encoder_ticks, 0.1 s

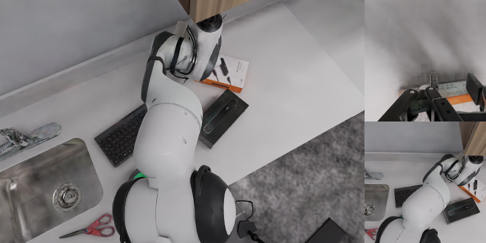R joints -12 55 -30 -67 35 132 90, 720 -423 34, 27 -11 -96, 65 -71 26, 40. Camera 302 -132 776, 28 -15 -95, -48 -88 0
1912,2678,1711,1287,2445,3555,3072,40

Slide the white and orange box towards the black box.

1896,2665,1699,1267,2445,3540,3083,40
